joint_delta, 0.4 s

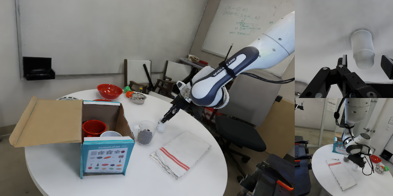R joints -43 59 22 -110 -19 180 -37, 628 -158 70, 35 16 -92, -40 92 0, 56. Camera 253 491 490, 57 -71 -41, -68 -69 25

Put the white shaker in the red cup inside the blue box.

R512497491501501499506444
